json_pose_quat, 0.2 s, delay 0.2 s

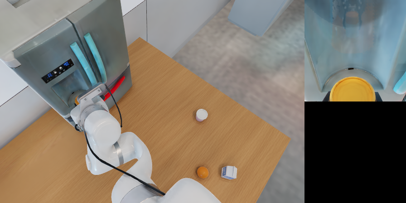R 544 -65 307, 75 -11 -66, -13 -99 1, 41. Camera 158 -2 952, 29 -33 -90, -74 -68 1
{"arm": {"position": [0.544, -0.065, 0.307], "rotation": [0.032, 0.908, -0.058, 0.413], "gripper": 0.041}}

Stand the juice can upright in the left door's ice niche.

{"arm": {"position": [0.591, -0.069, 0.308], "rotation": [0.026, 0.908, -0.053, 0.416], "gripper": 0.000}}
